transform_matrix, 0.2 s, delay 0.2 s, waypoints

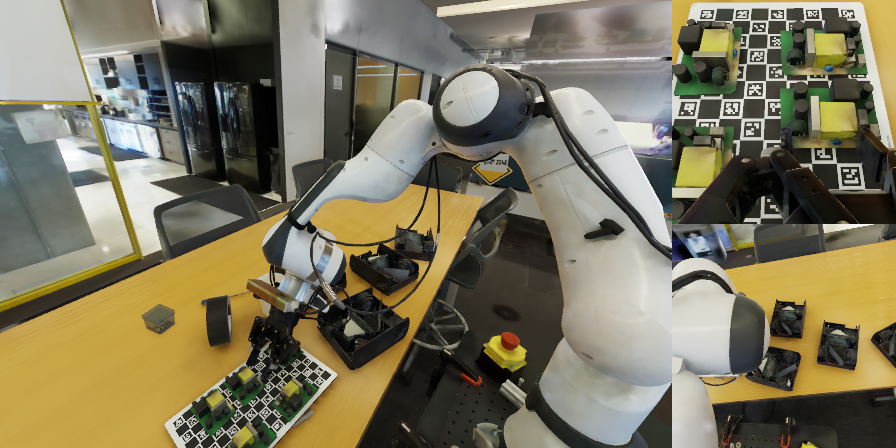R 514 253 39, -10 71 -70, 99 5 -10, 49. Camera 117 462 603, 59 -68 -42, -74 -67 4
matrix: 0.036 0.994 -0.099 0.514 0.707 0.045 0.705 0.253 0.706 -0.095 -0.702 0.039; gripper: 0.049

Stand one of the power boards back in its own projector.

matrix: 0.015 0.996 -0.087 0.522 0.713 0.050 0.699 0.257 0.701 -0.073 -0.709 0.031
